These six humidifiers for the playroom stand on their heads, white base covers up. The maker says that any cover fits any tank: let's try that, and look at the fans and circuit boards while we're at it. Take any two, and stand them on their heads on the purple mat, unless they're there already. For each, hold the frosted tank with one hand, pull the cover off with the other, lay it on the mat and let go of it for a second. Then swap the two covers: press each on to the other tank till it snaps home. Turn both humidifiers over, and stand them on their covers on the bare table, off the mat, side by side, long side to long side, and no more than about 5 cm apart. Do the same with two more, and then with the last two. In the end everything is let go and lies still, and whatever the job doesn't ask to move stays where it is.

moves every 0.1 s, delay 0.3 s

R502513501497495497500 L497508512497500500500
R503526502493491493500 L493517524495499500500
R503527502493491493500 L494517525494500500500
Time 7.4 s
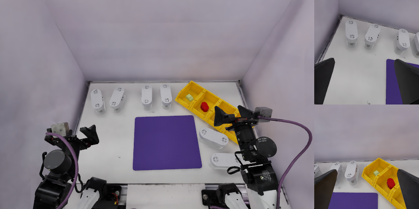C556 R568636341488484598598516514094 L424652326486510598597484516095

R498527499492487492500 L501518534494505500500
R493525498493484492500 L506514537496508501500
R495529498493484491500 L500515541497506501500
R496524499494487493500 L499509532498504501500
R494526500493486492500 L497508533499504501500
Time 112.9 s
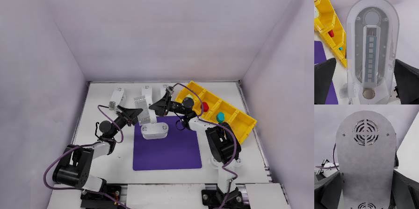C556 R488685368402489518494596527070 L478686366567486573507403476084

R500500497 L498497504501499502460
R500500497 L498497503501499502460
R500499497 L498497504501499502460
R500502497502499501525 L498497504
R500506497502499501525 L498497503
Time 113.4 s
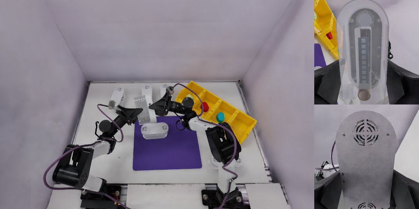C556 R488685369402490519495597526070 L479684367567484573507404473062

R500509497502499501524 L499497502
R500513499 L499493501
R499513499 L499493500
R499515500497499498500 L499495500
R499516500496499498500 L499496500
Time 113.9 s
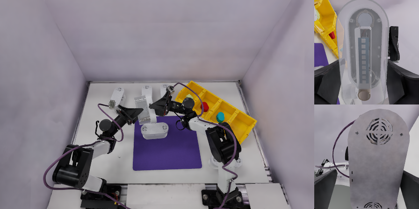C556 R489683368403487518493595530094 L479685367567486573509404474062

R499516500495499498500 L499497500
R499516501495499498500 L499497500
R499516501496499498500 L499497500
R499516501496499498500 L499497500
R499515501496500498500 L499497500
R499514502496500498500 L499497500
R499513502496500498500 L499496500
R499511503497500498500 L500495499
R499508503497501499500 L501494499
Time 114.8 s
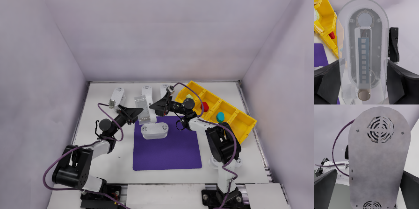C556 R489683367402486517492595531094 L479685368567487573509404474062

R499505502 L501495499
R499502502 L501494499
R499501502 L501494499
R500501502 L501495499
R500501502 L501495499
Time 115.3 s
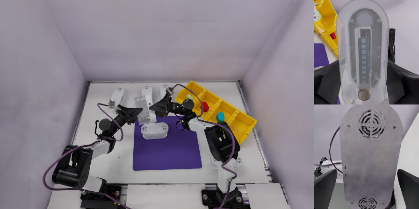C556 R489686367402487517493595529094 L478685368566487574510404475062

L501495499
L501497499
hold
hold
hold
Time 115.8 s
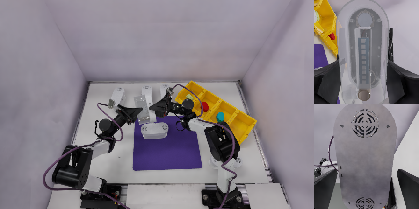C556 R488686368402488517493596528094 L478685368566486573509404473062

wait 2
R503499500
R507499501
R511499502
R515498503
R523496504 L487500497499500501490
R532495506 L475501494499500503490
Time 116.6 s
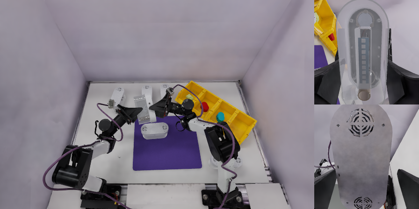C556 R489687368402488518494596527094 L478684368566485574509404473062

R533495505508496496500 L464505488497501511490
R530496503513492492500 L458512482494501518490
R521495499513492492500 L473519481492503517490
R512494495516489490500 L478533478488505520490
R507493492520487489500 L477545480484506522490
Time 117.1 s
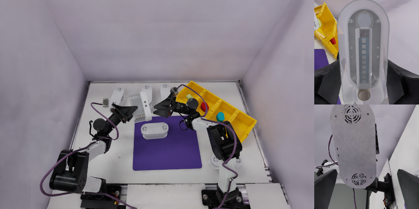C556 R496689370402491518495597525095 L470680368563485576513405470061

R506489493518489491500 L481545484484506519490
R506489493520489491500 L475537482486504520490
R506490492520489490500 L475533479487506521490
R505489492522488489500 L470534473486506524490
R504488491522487489500 L464535471486506525490
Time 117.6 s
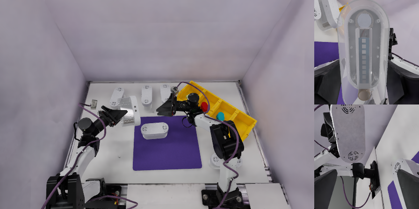C556 R498695370400502508504594534095 L457683363562502578533409476061

R503489488522486489500 L465539467484506525490
R503492486520486490500 L468542464482508524490
R503492485515488493500 L482538466484509516490
R501498484514487492500 L484535465485510515490
R499502485514487490500 L481534465485509516490
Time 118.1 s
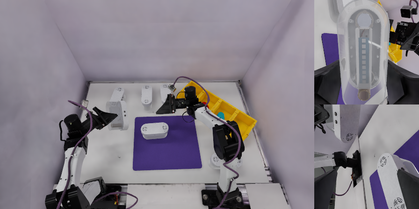C556 R499697370401516500514584552095 L442687359554526580560422485061

R499499489513489492500 L485527470487508512490
R499506489513489491500 L479526471487506513490
R500512487513488489500 L478529469485506514490
R500509492511490491500 L483527472486506510490
R499508491512489490500 L480527471486505512490
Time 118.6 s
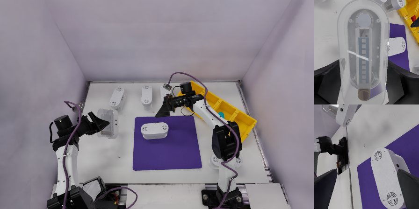C556 R498697367405529492516572568095 L431694352545545577578438490061

R500507489513488489500 L479528469486506513490
R500503492511490492500 L485524472487506509490
R499505491513489491500 L481524472487505511490
R500507490513489489500 L479525471486505512490
R500503494511490492500 L485522474487505508490
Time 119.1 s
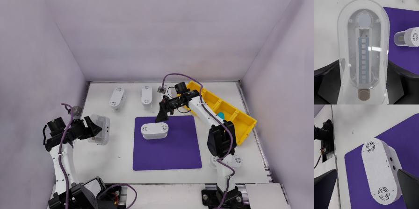C556 R497703365411544486517559579095 L419699346532561573590457496061

R498503494513489491500 L481523473487505510490
R499505493514489490500 L479524472487505512490
R500503495511491492500 L485522474488505508490
R498504494512490491500 L482526474488504510490
R497504495514489490500 L482531473487504512490
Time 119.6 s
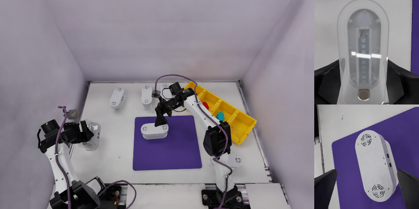C556 R497706362420557484514545588095 L408703340517571568597477499061

R499502497512491492500 L489530476488504508490
R498503496512490491500 L496539479489504505490
R498502497512490491500 L503544482490504502490
R499501499512491492500 L506545485491504501490
R498503497513490491500 L508542487492504499490
